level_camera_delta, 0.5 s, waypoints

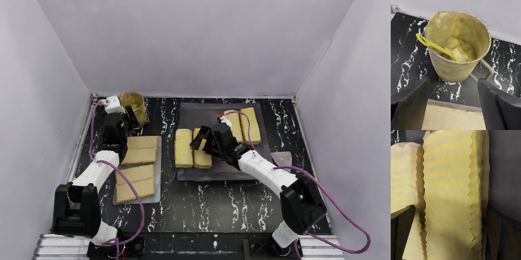R 52 852 458, -42 66 63, 84 54 -1, 88. L -278 786 565, -17 25 95, 96 -15 22, 61. Camera 985, 2 85 53, 100 -3 0

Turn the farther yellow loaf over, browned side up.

R494477506501499503500 L541460474525530544510
